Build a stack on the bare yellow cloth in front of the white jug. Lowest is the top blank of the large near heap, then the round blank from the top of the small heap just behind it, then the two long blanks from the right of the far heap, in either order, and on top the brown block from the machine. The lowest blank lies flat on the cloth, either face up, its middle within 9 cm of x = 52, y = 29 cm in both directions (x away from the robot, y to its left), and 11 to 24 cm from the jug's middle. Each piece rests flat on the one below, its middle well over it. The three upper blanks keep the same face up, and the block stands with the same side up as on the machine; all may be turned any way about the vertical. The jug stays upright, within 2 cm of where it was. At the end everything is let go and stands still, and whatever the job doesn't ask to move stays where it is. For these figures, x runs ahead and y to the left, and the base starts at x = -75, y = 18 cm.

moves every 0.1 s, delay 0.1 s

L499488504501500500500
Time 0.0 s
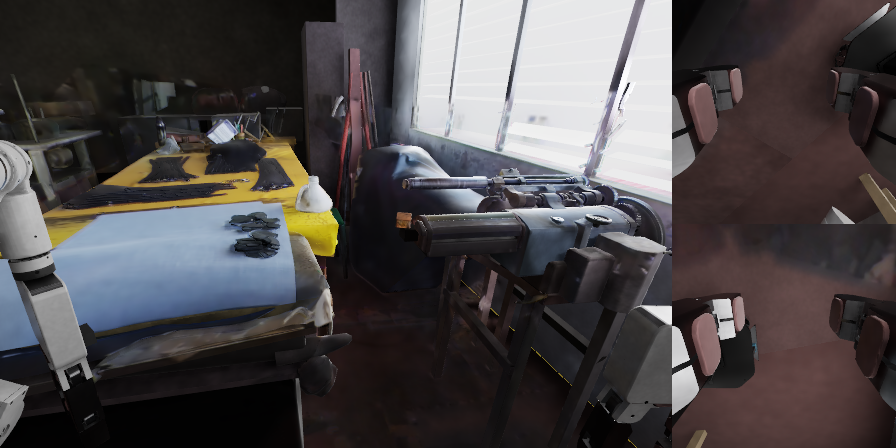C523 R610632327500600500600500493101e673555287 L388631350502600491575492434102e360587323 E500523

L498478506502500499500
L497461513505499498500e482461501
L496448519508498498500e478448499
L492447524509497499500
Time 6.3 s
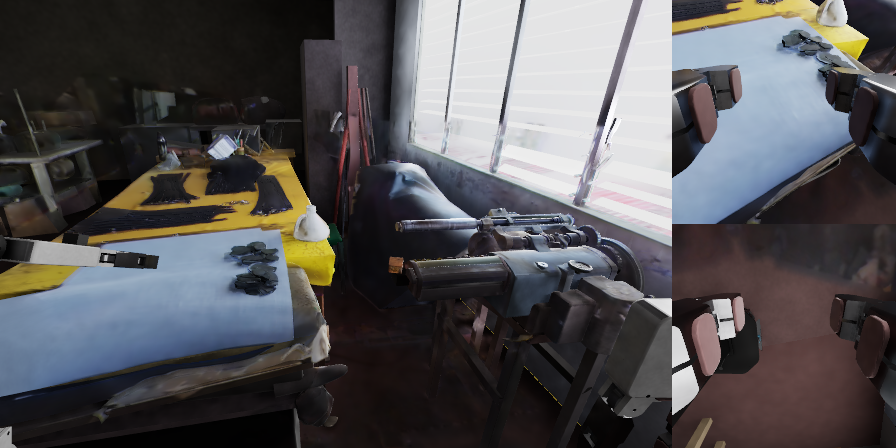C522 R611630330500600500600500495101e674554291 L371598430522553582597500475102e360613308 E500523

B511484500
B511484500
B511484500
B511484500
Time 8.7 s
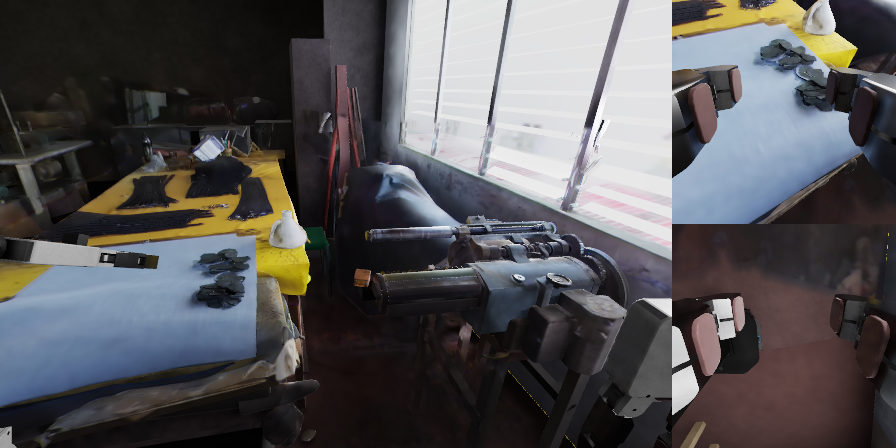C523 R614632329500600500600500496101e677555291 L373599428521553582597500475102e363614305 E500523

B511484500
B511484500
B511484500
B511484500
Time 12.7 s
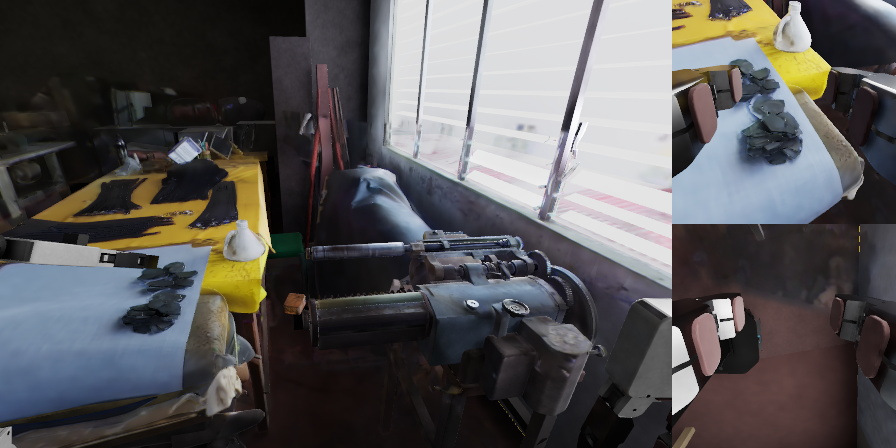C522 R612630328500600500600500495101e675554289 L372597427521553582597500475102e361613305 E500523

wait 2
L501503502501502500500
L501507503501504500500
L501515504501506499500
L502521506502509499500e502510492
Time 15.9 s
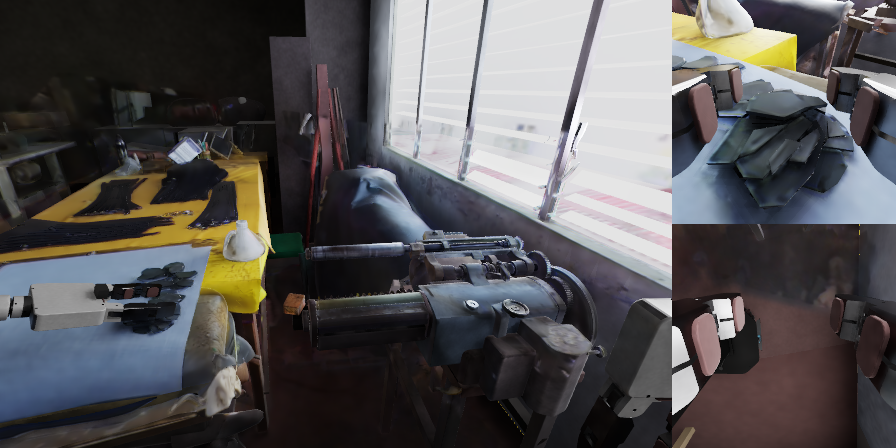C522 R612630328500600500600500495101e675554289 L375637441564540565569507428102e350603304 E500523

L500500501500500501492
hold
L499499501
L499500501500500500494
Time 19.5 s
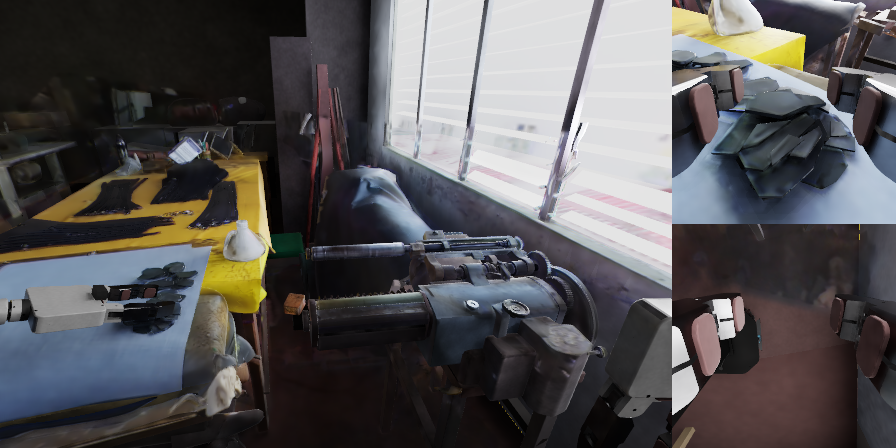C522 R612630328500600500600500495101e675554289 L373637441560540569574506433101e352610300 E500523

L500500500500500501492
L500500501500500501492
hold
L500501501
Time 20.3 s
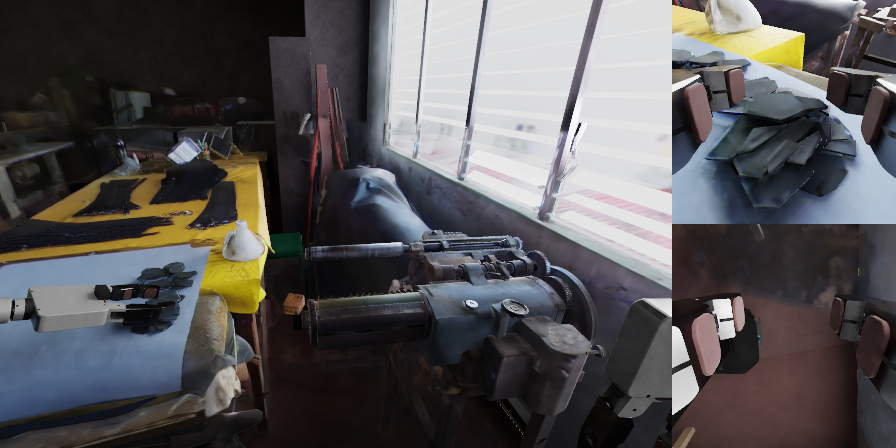C522 R612630328500600500600500495101e675554289 L374638442560541569574506432085e353610301 E500523

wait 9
L500500500501501500506
L500500499501501500506
L499500499500500500508
L500499500500500500506
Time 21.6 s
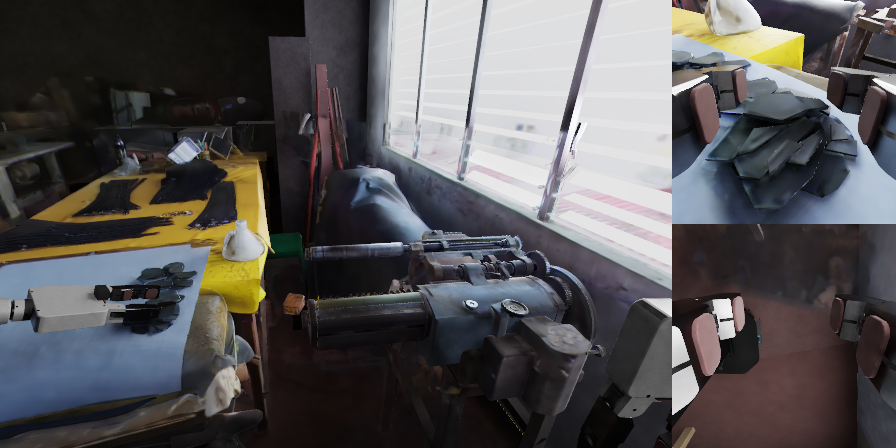C522 R612630328500600500600500495101e675554289 L374638442560540569573506432093e353610301 E500523

L500499500500500500505
L499500499
L499500497
L498501495
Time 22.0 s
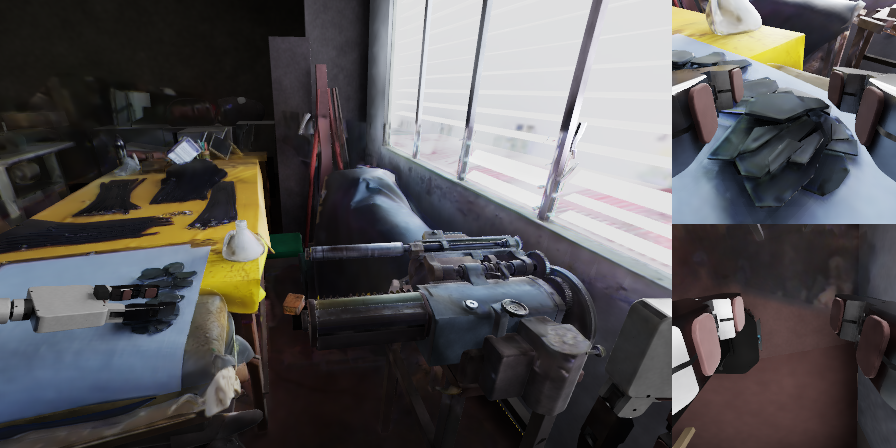C522 R612630328500600500600500495101e675554289 L374638441560540569573506432101e353610301 E500523

L497501495
L497501496
L498501498
hold
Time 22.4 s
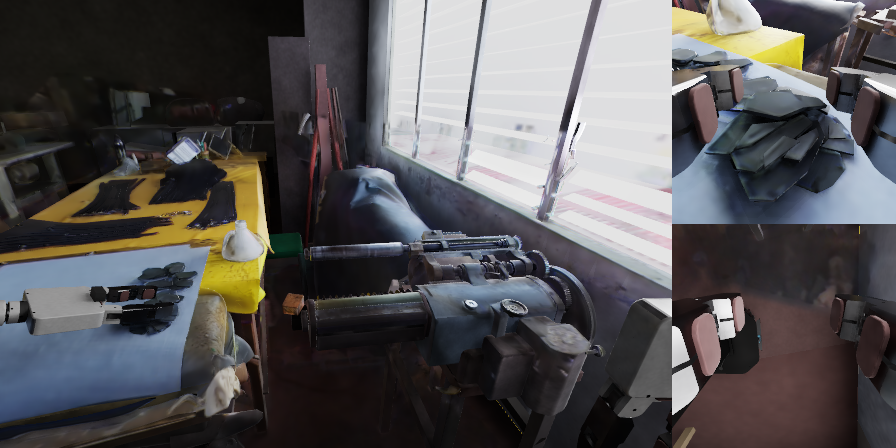C522 R612630328500600500600500495101e675554289 L373638440560540569574506433101e352611300 E500523

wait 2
L500497500
L500494499
L499494499501500500500
L499495500502499498500
L499496499504499495500
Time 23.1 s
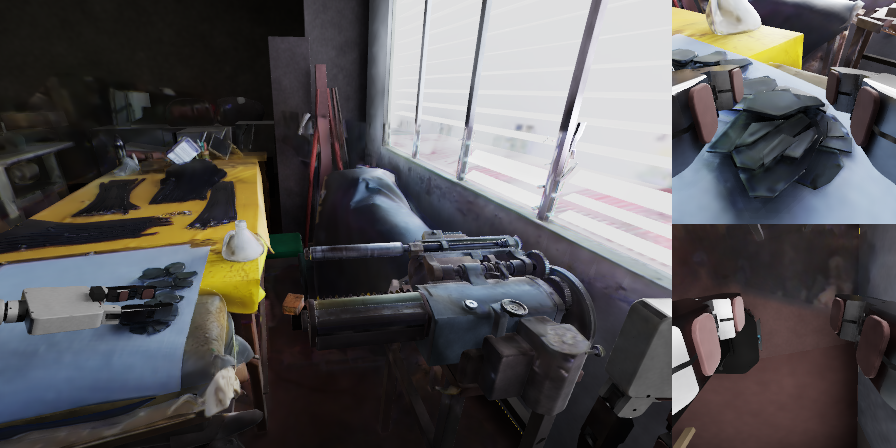C522 R612630328500600500600500495101e675554289 L372637439560540569574506433101e352612299 E500523

L500498498506498494500
L499503498504498496500
L500507498
L500505500
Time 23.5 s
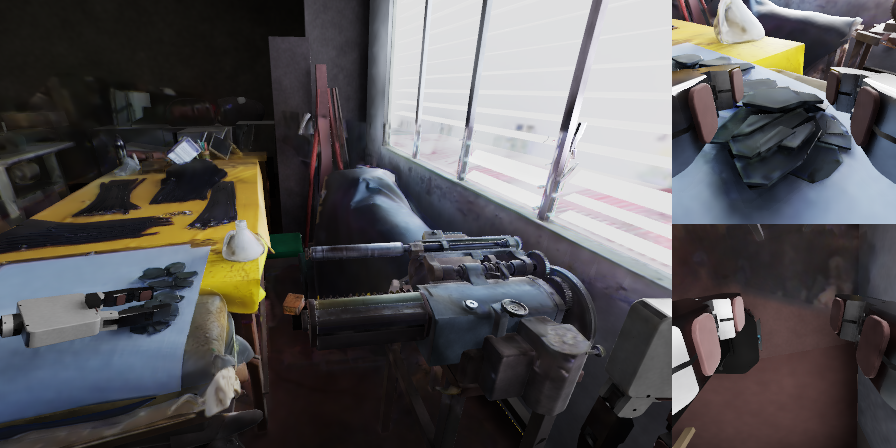C522 R612630328500600500600500495101e675554289 L372637438561532573575506434101e354617296 E500523

L500504500
L500501500
L501500500
L501500499500500500493
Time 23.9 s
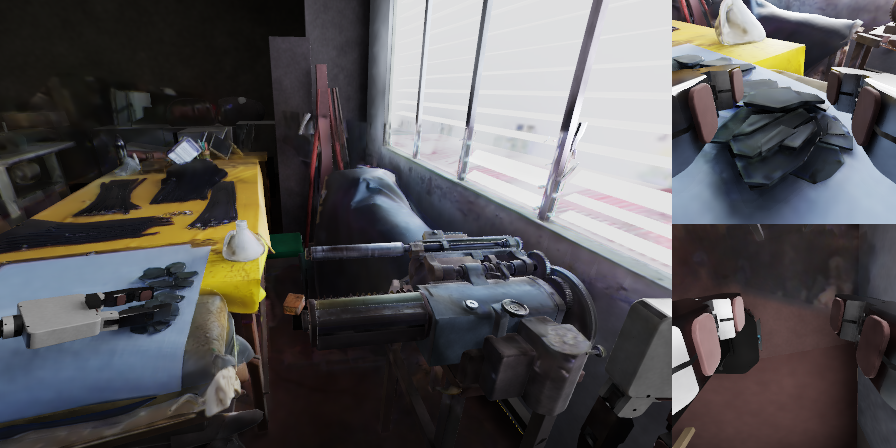C522 R612630328500600500600500495101e675554289 L372637439561531573575506434101e354617296 E500523

L502500498500500500493
L502500498500500500496
L502500499
L502500499
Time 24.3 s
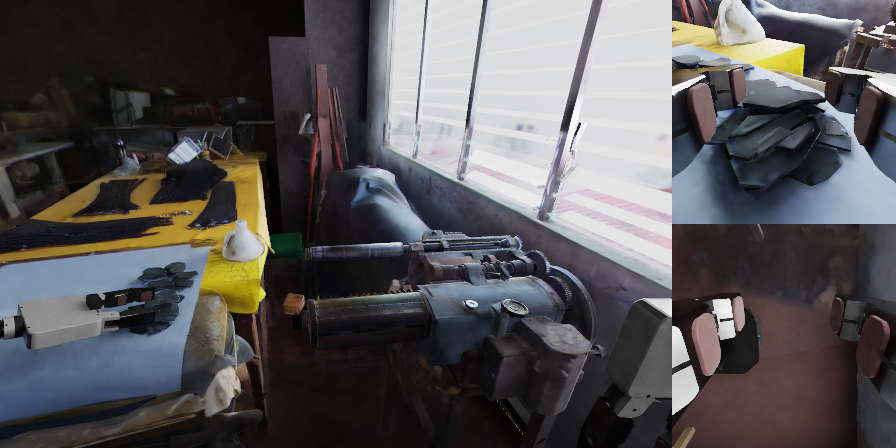C522 R612630328500600500600500495101e675554289 L373638439561531573575506435088e355618296 E500523

L502500498
L501500499500500500494
hold
L500499500500500500505
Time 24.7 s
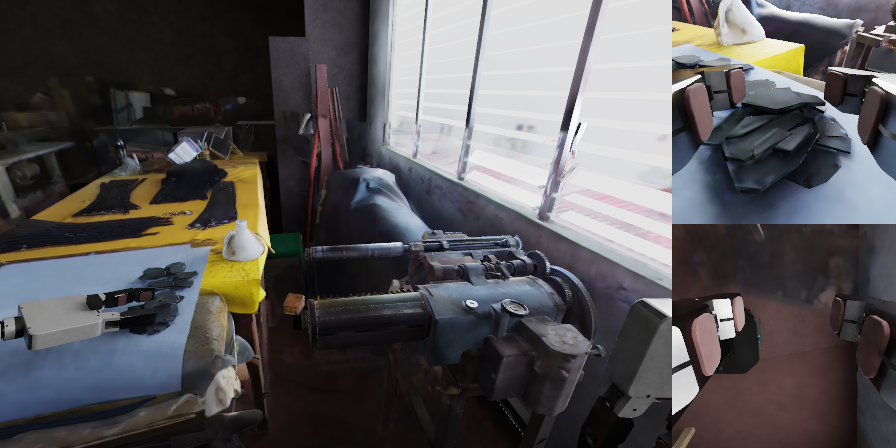C522 R612630328500600500600500495101e675554289 L373638438561531573576506435083e355619295 E500523

hold
hold
hold
hold
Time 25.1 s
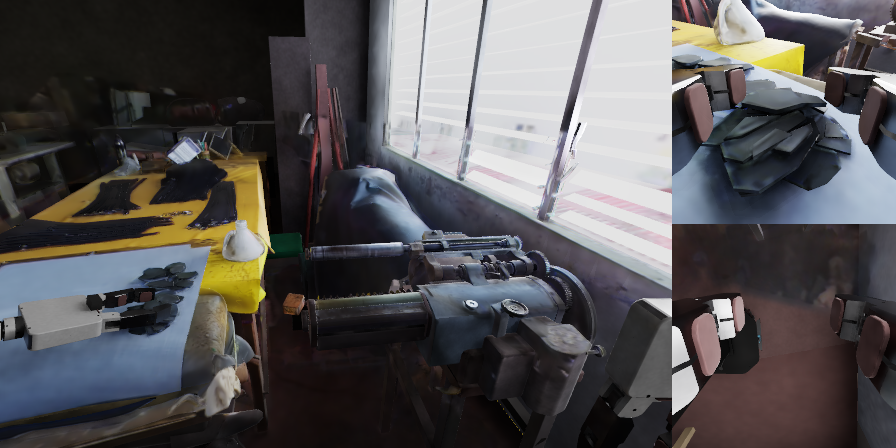C522 R612630328500600500600500495101e675554289 L373638438561531573576506435083e355619295 E500523

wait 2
L500495500
L500491500
L500487500
L500483500
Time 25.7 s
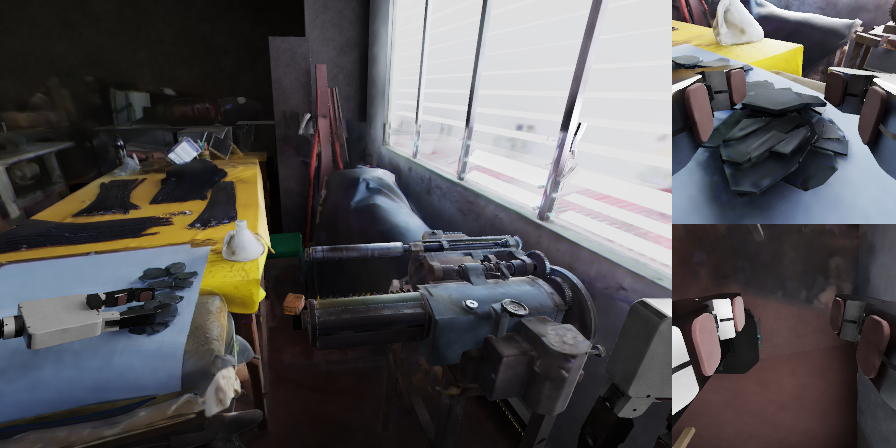C522 R612630328500600500600500495101e675554289 L373637438561531573575506435083e355619296 E500523

L500485500
L500488500
L500494500
L500498501
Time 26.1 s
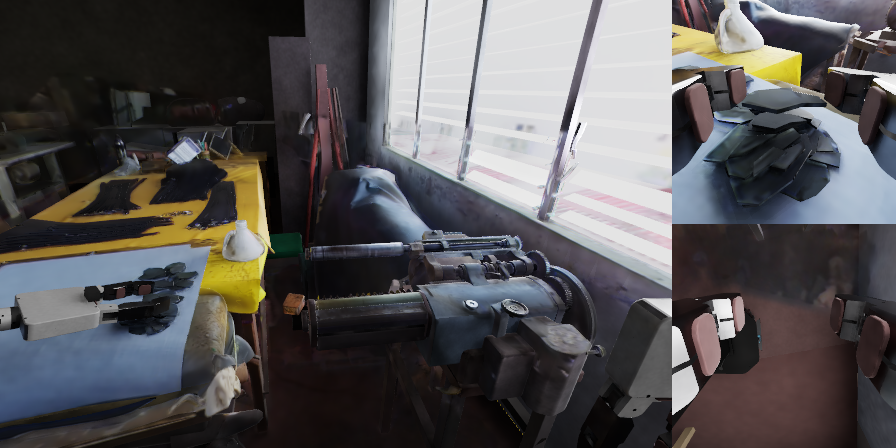C522 R612630328500600500600500495101e675554289 L374631438561531573575506434083e355618296 E500523

hold
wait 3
B505497500
B508494500
B512491500
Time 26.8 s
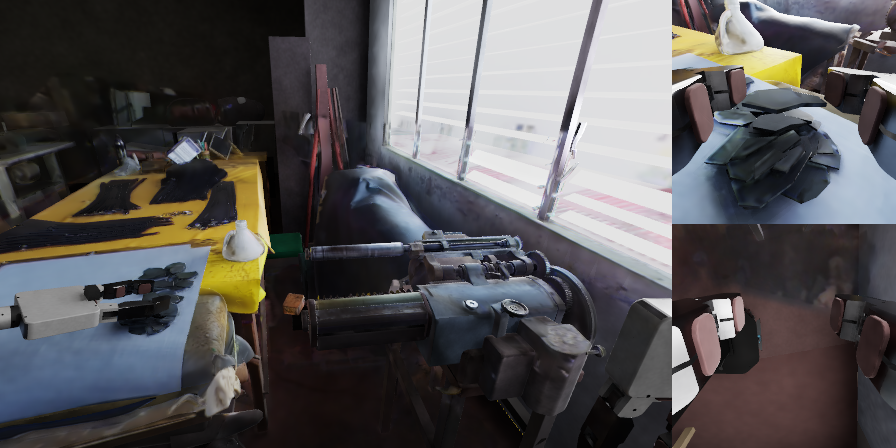C522 R612630328500600500600500495101e676554289 L374631438561531573575506434083e355617297 E500523

B514489500
B514489500
B514489500
B514489500
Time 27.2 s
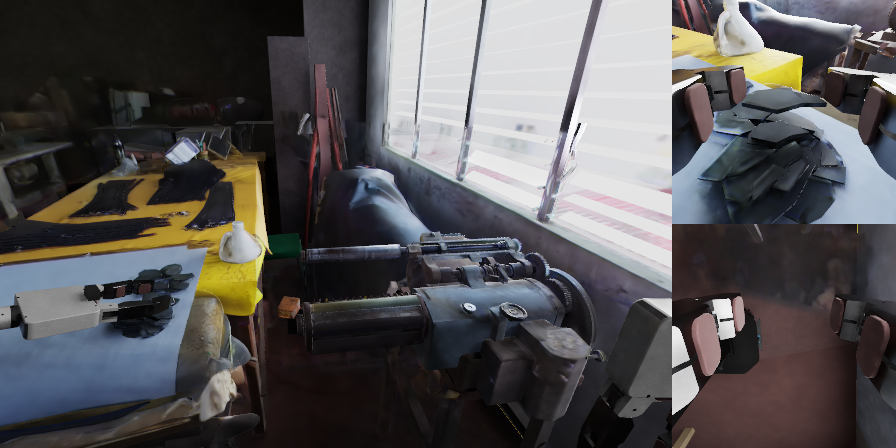C522 R617626333500600500600500496101e680549295 L378627442561531573576506435083e359613300 E500523

B514489500
B511491500
B508494500
B504497500
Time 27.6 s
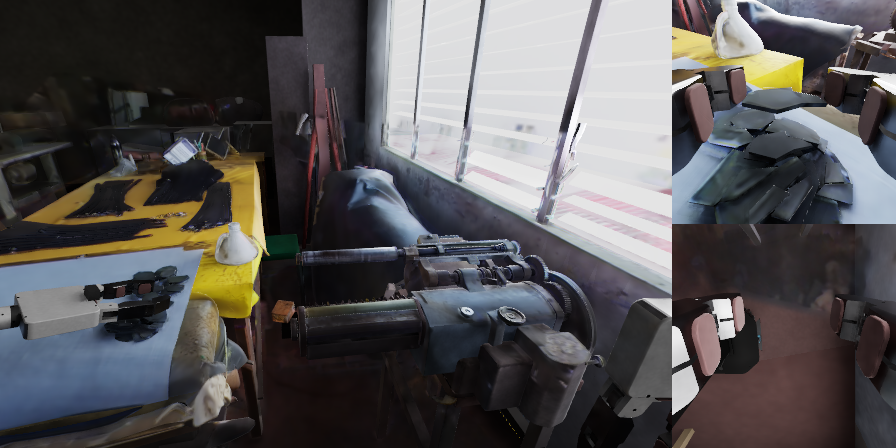C522 R610629329500600500600500493101e672552288 L374629443563531572574506433083e352616302 E500523

hold
hold
L501499507
L501499513500498500500
L503497526501495499500
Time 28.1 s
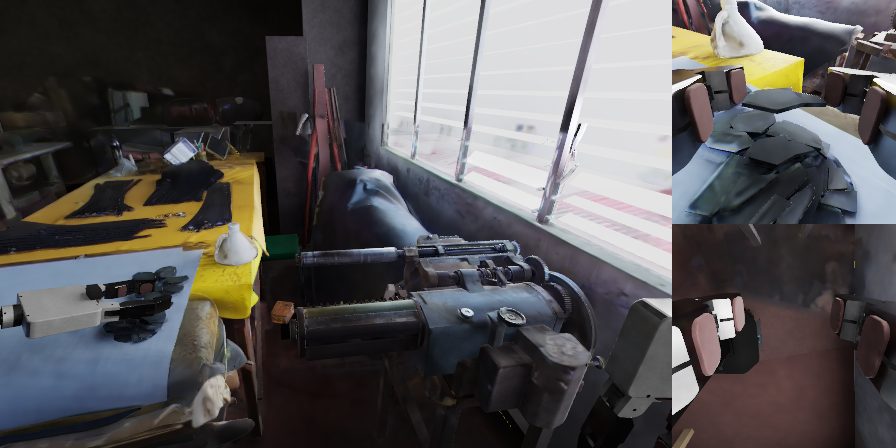C522 R610629329500600500600500493101e672552288 L374629445562531572574506433083e352615303 E500523

L506497536501494499500
L509496544501493499500
L511495550502492499500
L513495551502491499500
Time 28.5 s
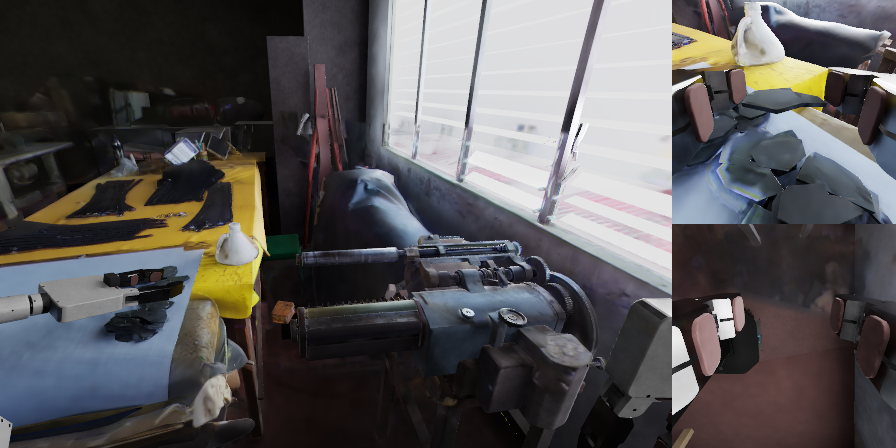C522 R610629329500600500600500493101e672552288 L375628462554529579581506442083e358613308 E500523

L515495551501490498500
L517496546501490498500
L517497541501490499500
L522501533500489499500
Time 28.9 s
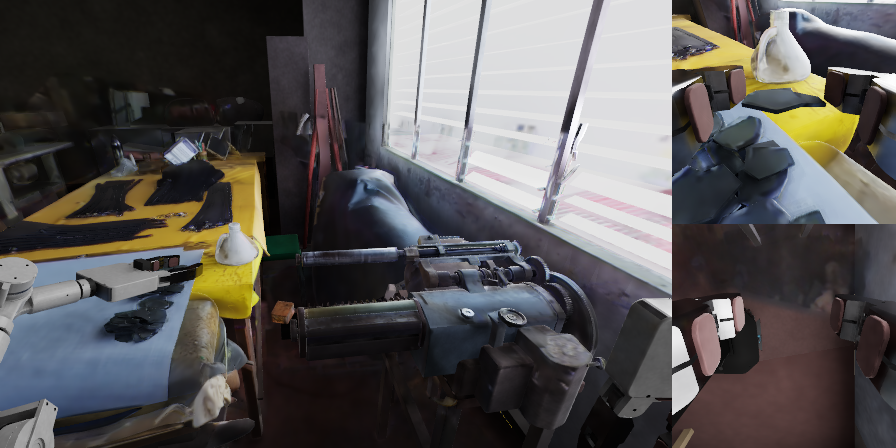C522 R610629329500600500600500493101e672552288 L381627483541527587590505456083e371611315 E500523

L527504527500488499500
L539510524501486498500
L549517523500484498500
L552522518499485498500
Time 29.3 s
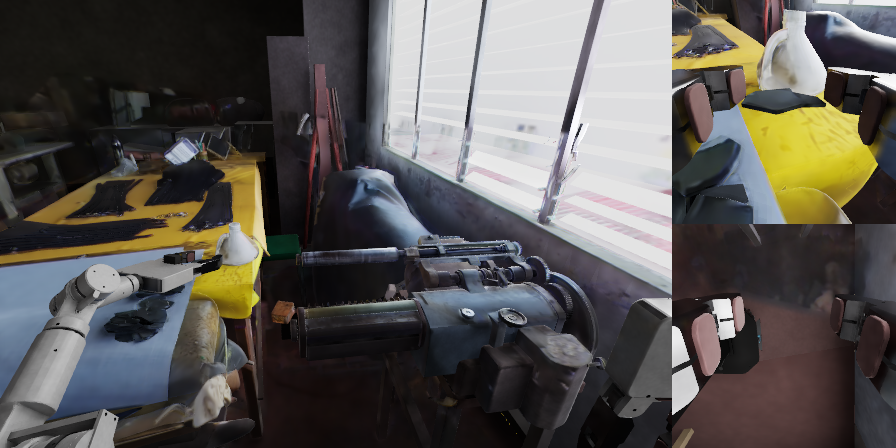C522 R610629329500600500600500493101e672552288 L392630495521526594597504477083e393615316 E500523

L548521515500487498500e569487497
L531518509500493499500e536490498
L520514503500498499500
L504511501
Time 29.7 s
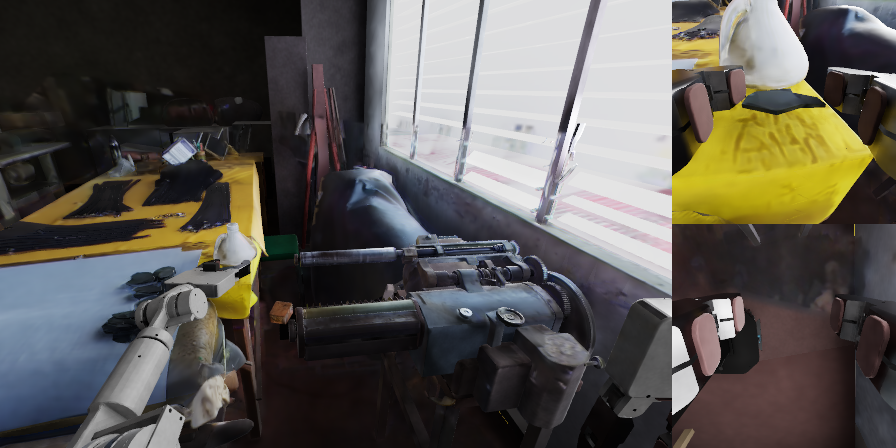C522 R610629329500600500600500493101e672552288 L408639500507526596600502492083e417613314 E500523

L499509500
L500506500e491507499
L500502500e490507498
L500502499499501501510
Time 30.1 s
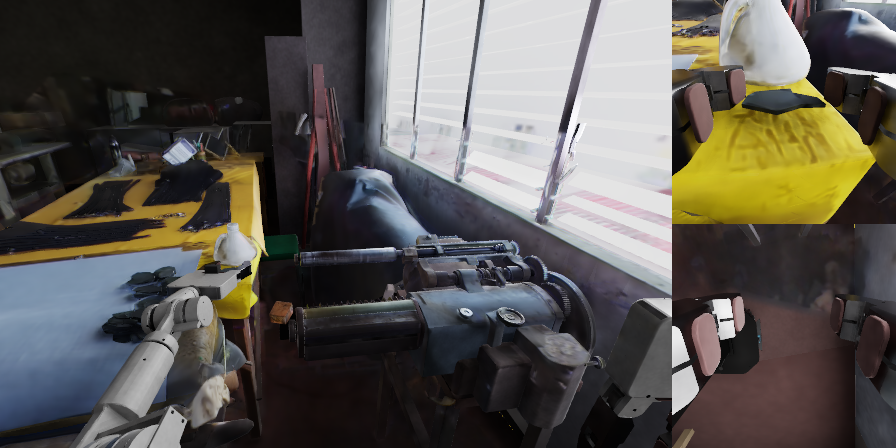C522 R610629329500600500600500493101e672552288 L409640501506526596600501493083e417613314 E500523

L500501500500500501510
hold
hold
hold
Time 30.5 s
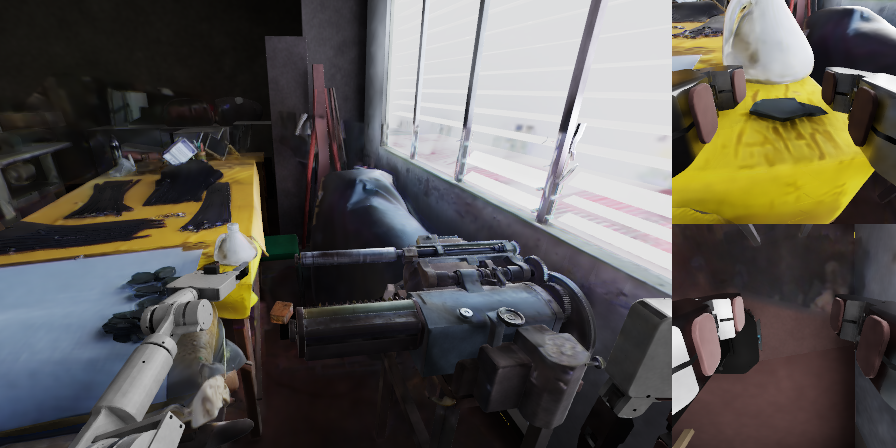C522 R610629329500600500600500493101e672552288 L408641501506526597600502494091e416614313 E500523

hold
L500500500500500500510
L500499500500500500510
hold
hold
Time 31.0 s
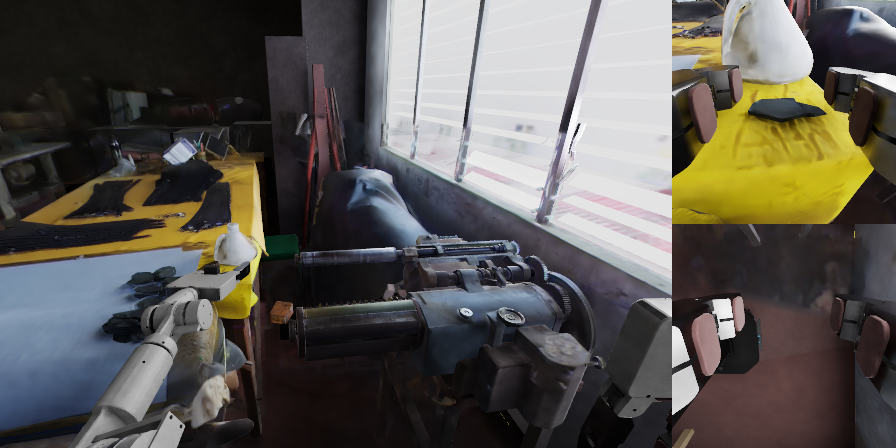C522 R610629329500600500600500493101e672552288 L408641501506526597600502493100e416614313 E500523

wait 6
L499490497
L500480494
L495481486499502500500
L491485479499503500500e475526487
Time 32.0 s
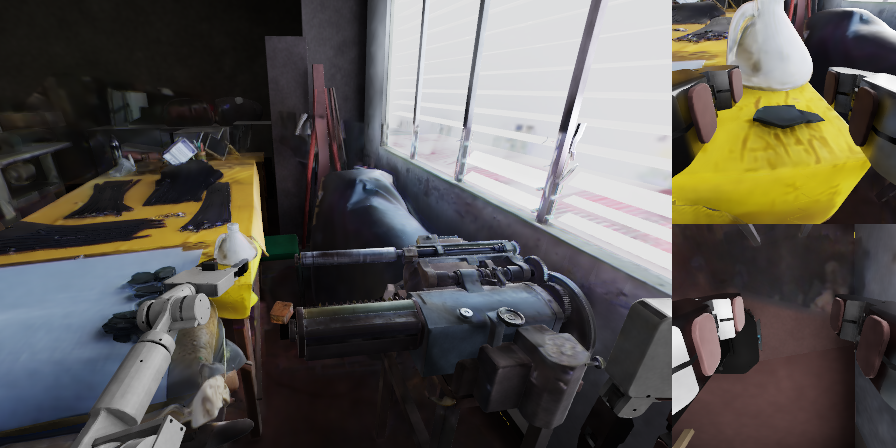C522 R610629329500600500600500493101e672552288 L408636498507526596600502493100e415616312 E500523

L477486465499507501500e445538480
L465491452498512503500
L455490445498514503500
L450491442497514503500
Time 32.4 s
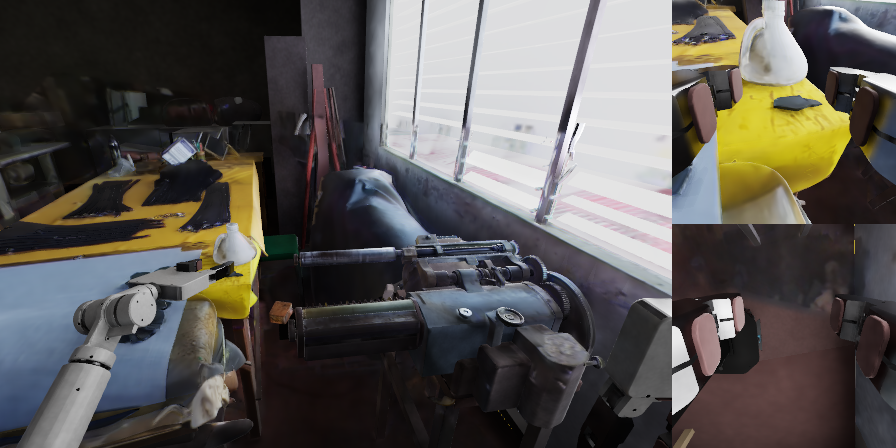C522 R610629329500600500600500493101e672552288 L398630482520529594598502479101e393628304 E500523

L453494448497513503500
L458496455497512504500
L464499462494510505500
L470500468493509505500
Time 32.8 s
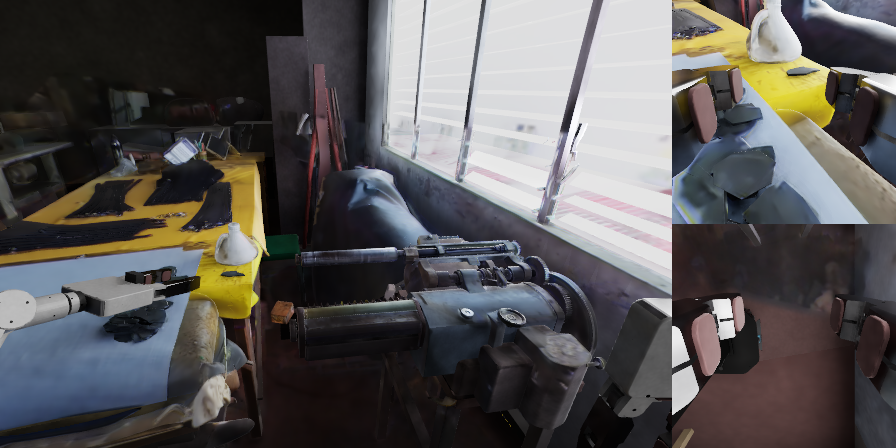C522 R610629329500600500600500493101e672552288 L380629460537536586591504459101e360627297 E500523

L473501470491509506500
L474502471489509506500
L476500476490508507500
L479501479491507506500
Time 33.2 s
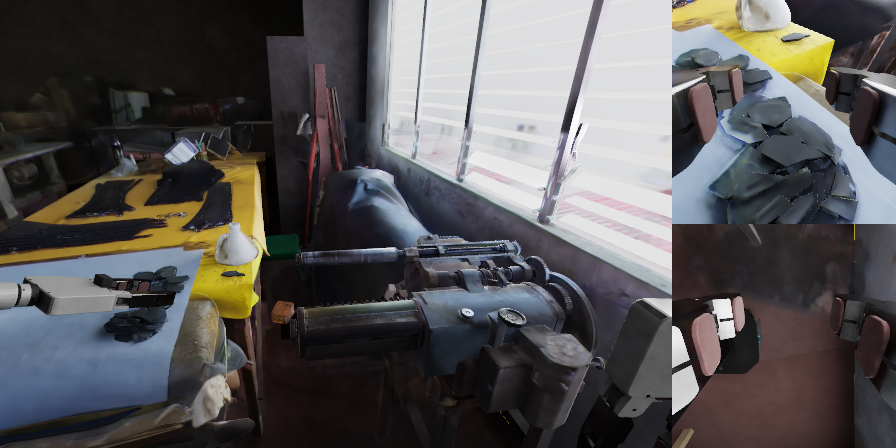C522 R610629329500600500600500493101e672552288 L370631447545551574584505446101e344613298 E500523

L486499486493505504500
L491499492495503503500
L496498497
hold
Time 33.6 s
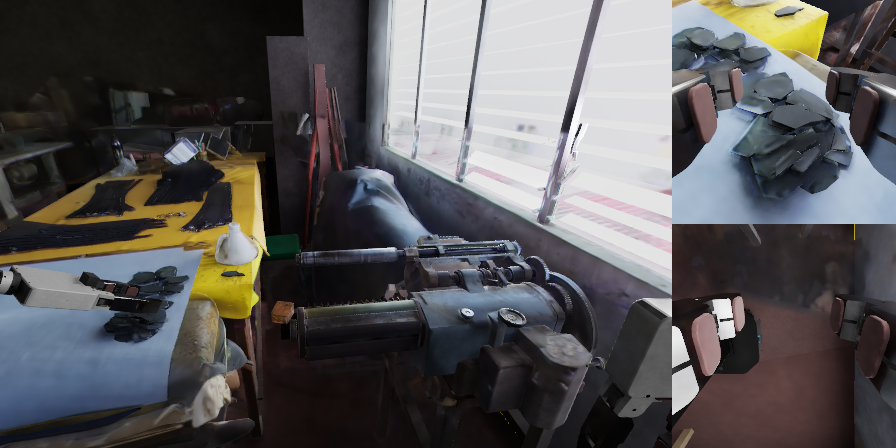C522 R610629329500600500600500493101e672552288 L365632442546560565580504440101e338602302 E500523

hold
hold
L505503500
L509507500501500500500
L510511500
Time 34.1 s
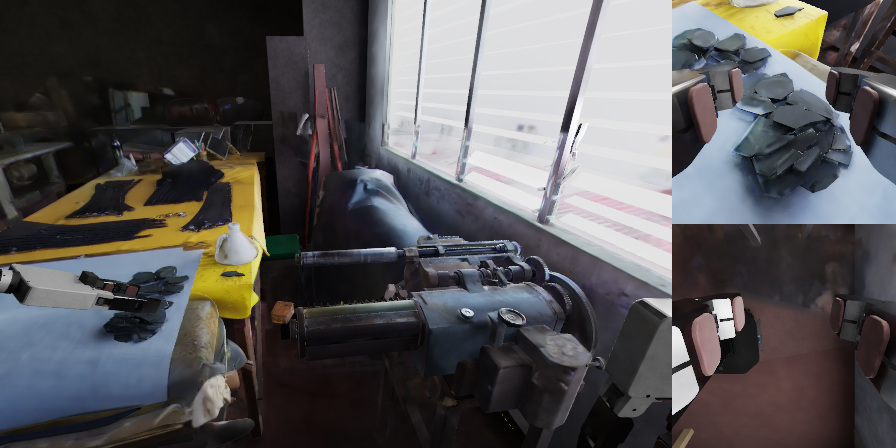C522 R610629329500600500600500493101e672552288 L365632442546560565579505439101e338602302 E500523

L509514499
L505512499
L502510500
L500506500
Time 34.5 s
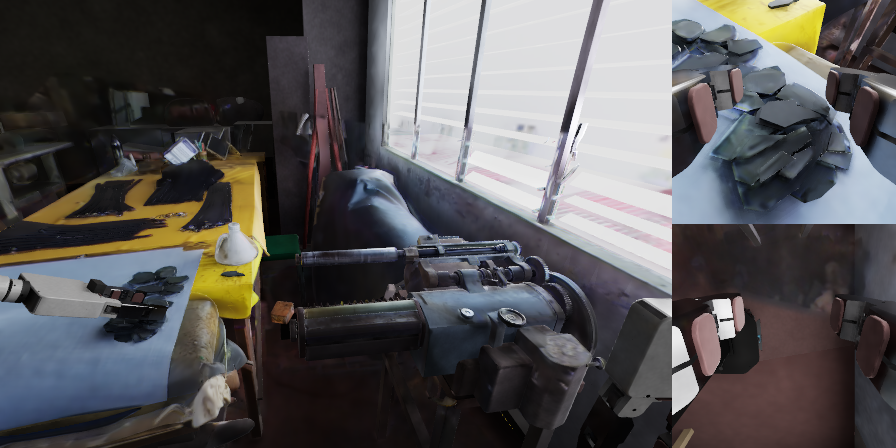C522 R610629329500600500600500493101e672552288 L368637441546560565579505439101e339606301 E500523

L500503500
L503501501
L505501501
L508501502
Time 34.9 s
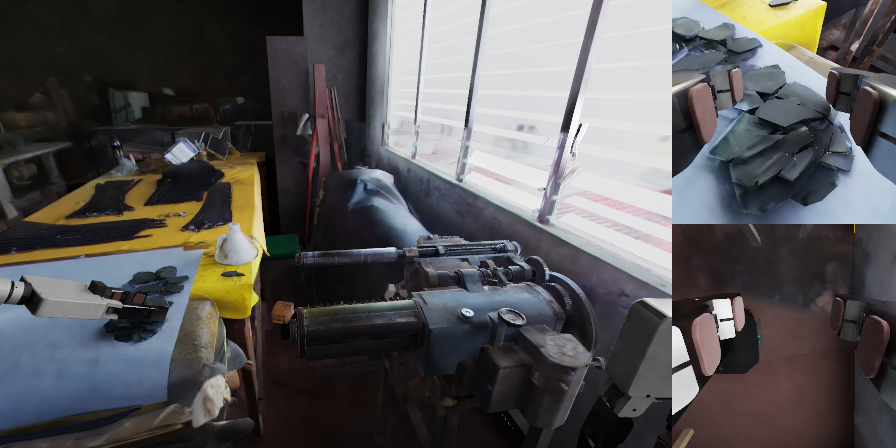C522 R610629329500600500600500493101e672552288 L369638442546560565580504440102e340607301 E500523

L512501504
L512500504
L510500503
L505498501
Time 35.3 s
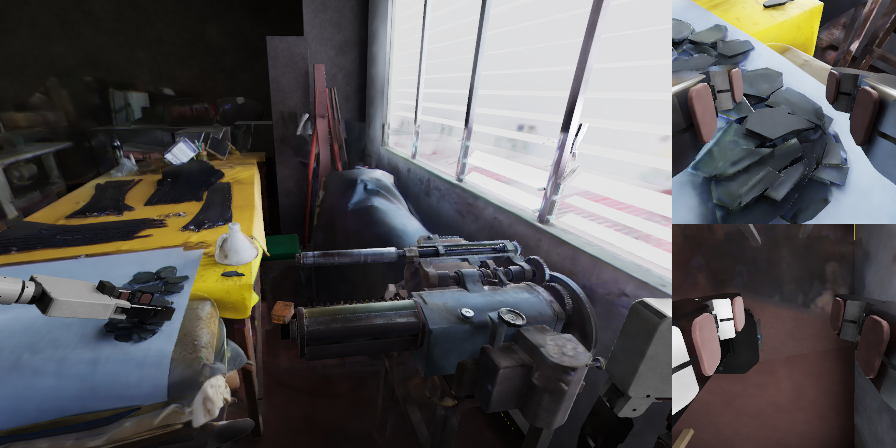C522 R610629329500600500600500493101e672552288 L373639443546560565579505439102e342608301 E500523

L501495499
L499493499501500501500
L498492499501499501500
L501495504502487501494
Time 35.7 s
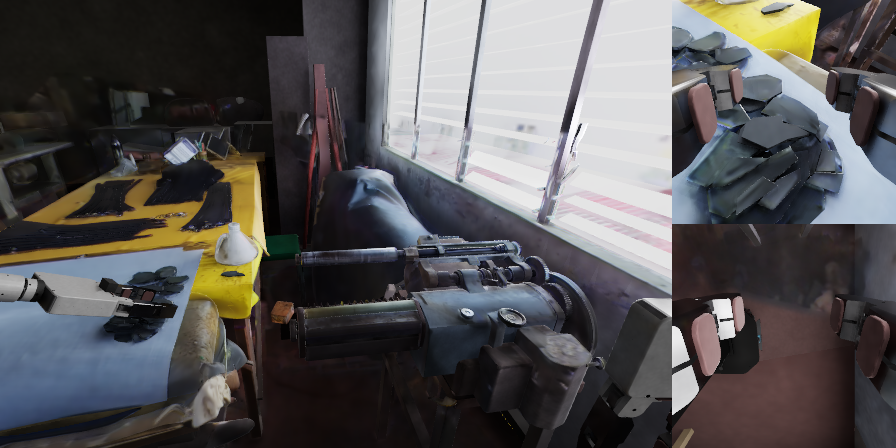C522 R610629329500600500600500493101e672552288 L374636443546560566579506440102e343610301 E500523

L504498510504475502494
L509502509505472503495
L511503509505471503495
L510501508506473502500
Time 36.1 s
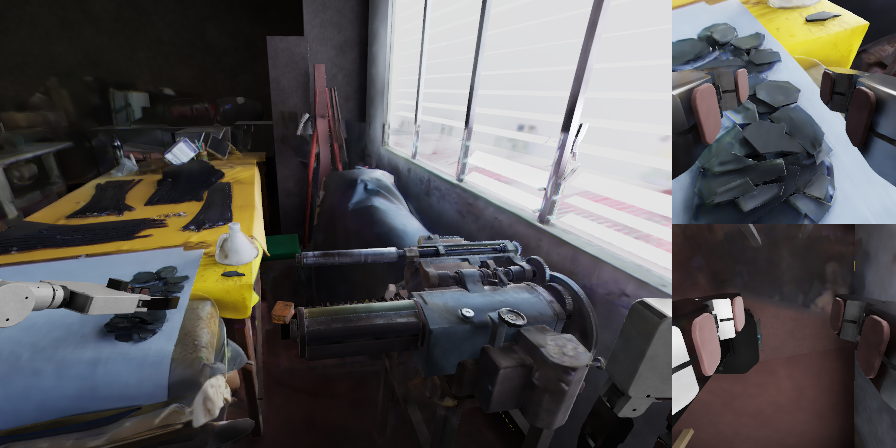C522 R610629329500600500600500493101e672552288 L372635448514557581596512475090e356625296 E500523

L509502507505475501500
L503502508504474502493
L503502508504474502492
L502502507504476502500
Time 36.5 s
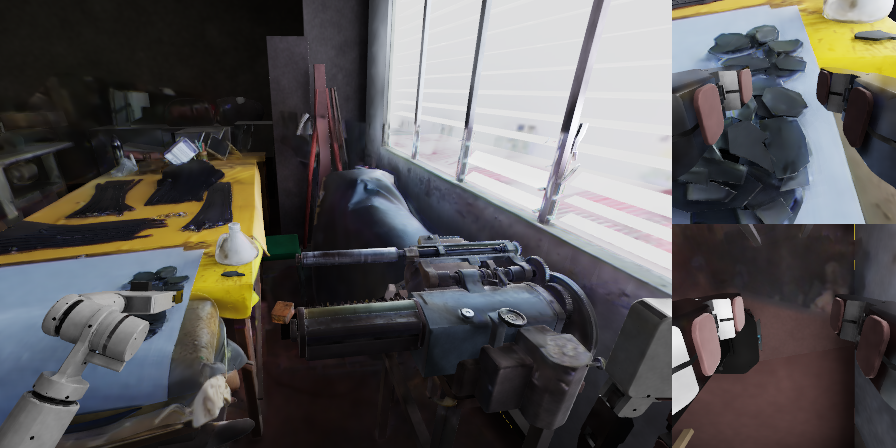C522 R610629329500600500600500493101e672552288 L372635451477550584597515518083e383634298 E500523

L502501507503479501500
L502501506502486501493
L501500504502491501492e503489512
L500500502501495501500e494493508
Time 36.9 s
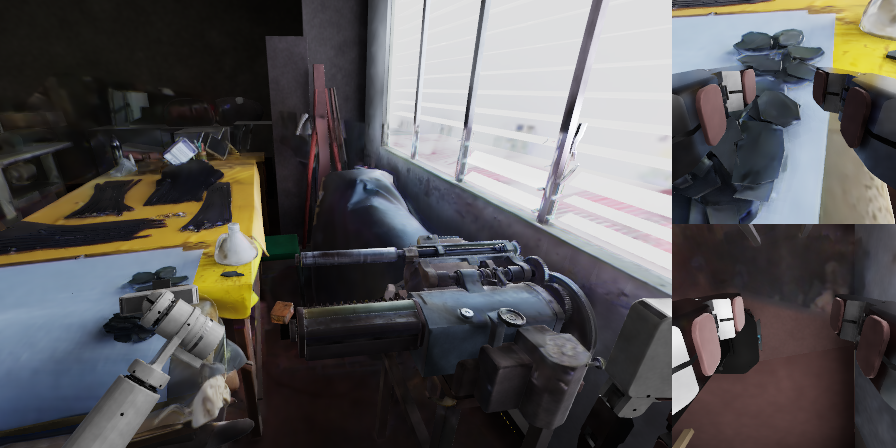C522 R610629329500600500600500493101e672552288 L373636453454545576588514545075e401631303 E500523

L499498501
hold
hold
hold
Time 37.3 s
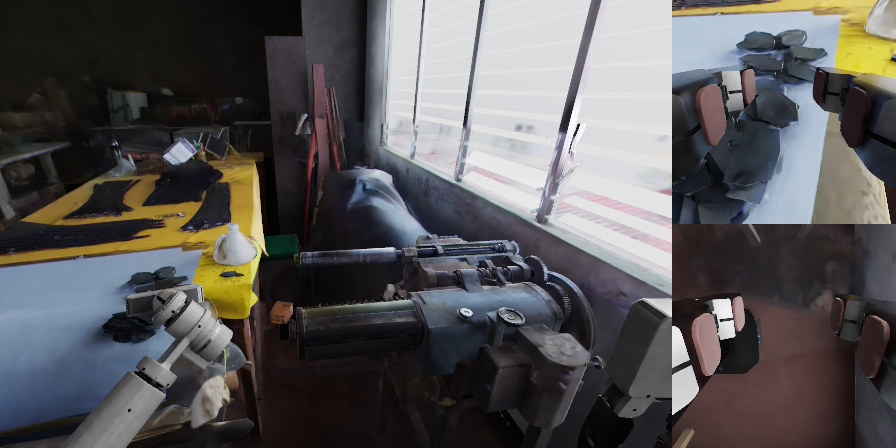C522 R610629329500600500600500493101e672552288 L372636453451545575587515547075e400629305 E500523

L496504497497500498500
L492508494494499496500
L494507497497499497500
L498507500e488499501
L499509499e486500501
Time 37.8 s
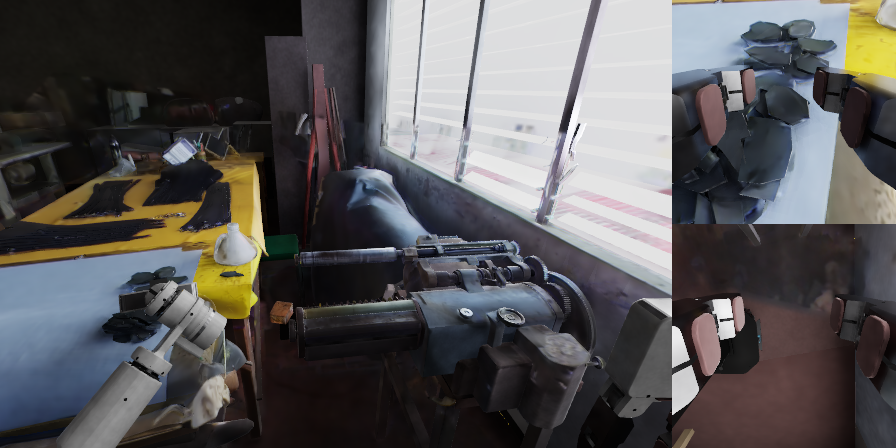C522 R610629329500600500600500493101e672552288 L370638452452550572587514547075e399628307 E500523

L499506500
L500503500
hold
L500501500499500500493
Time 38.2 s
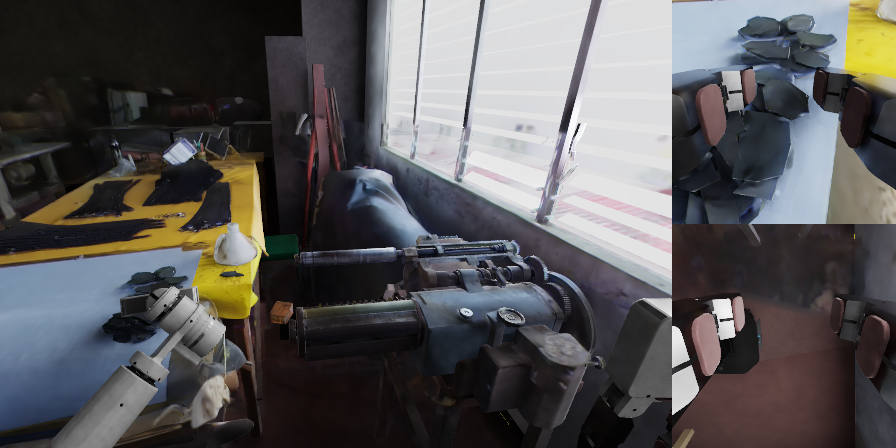C522 R610629329500600500600500493101e672552288 L370639452452549573587515547075e396628306 E500523

L500501500500500500493e493497503
L501499501500500500495e492497503
L499500501499500500494
L500499501500499500495
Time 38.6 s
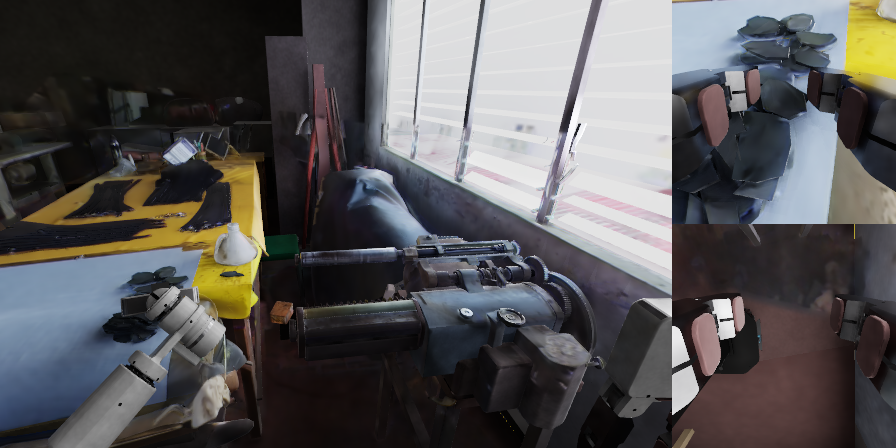C522 R610629329500600500600500493101e672552288 L370640452452550573587515547063e394628307 E500523

L500499500500500500495
L501500501500500500496
L500500501500500500494
hold
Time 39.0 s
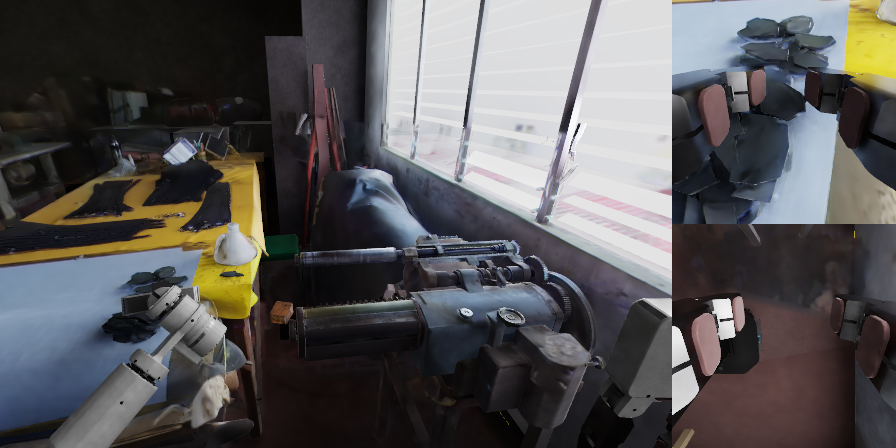C522 R610629329500600500600500493101e672552288 L370639453452549573587515547049e395627307 E500523

hold
hold
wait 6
L499500500500500500505
L499500499499500500505
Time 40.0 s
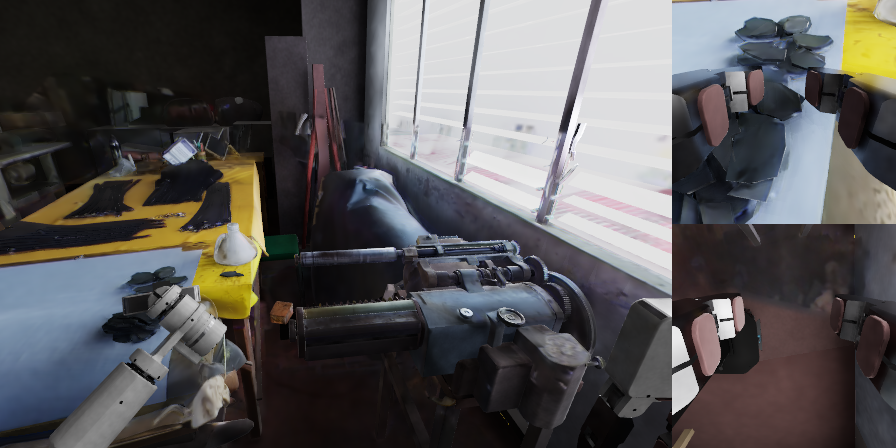C522 R610629329500600500600500493101e672552288 L370639453452550573587515547052e394627308 E500523

L497500498499499499509
L496500498499499499507
L497500498499499500510
L497500498499500500509
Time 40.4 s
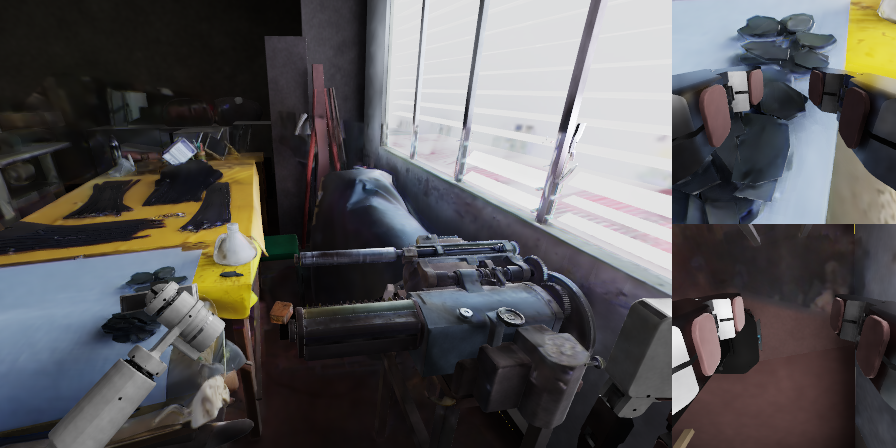C522 R610629329500600500600500493101e672552288 L369639452452551571587515547063e394626308 E500523

L498500499499500499506e493498502
hold
hold
hold
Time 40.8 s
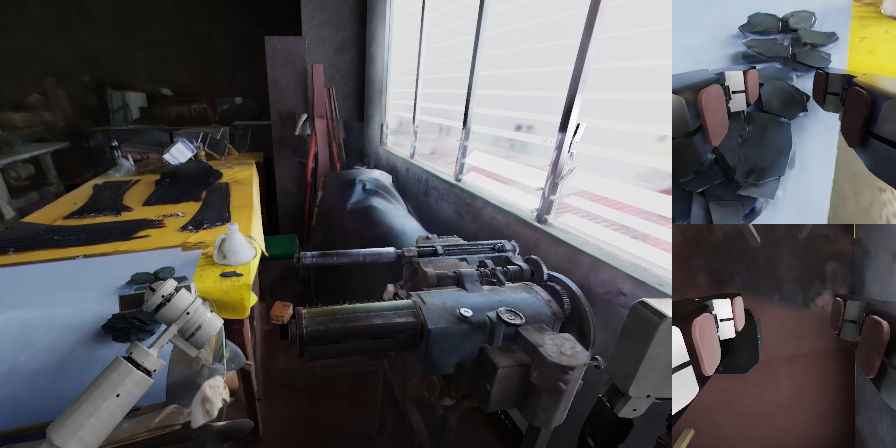C522 R610629329500600500600500493101e672552288 L369639452452552571587515547071e393626309 E500523

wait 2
L501501499501499500500
L501502499502498499500
L501503500502498499500
L501502500502498498500
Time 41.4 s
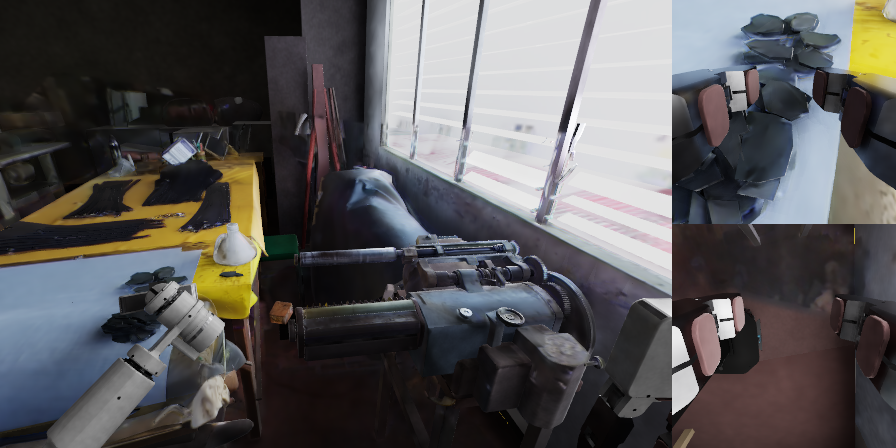C522 R610629329500600500600500493101e672552288 L368639452451551571586514550071e393626309 E500523

L501502499
hold
hold
hold
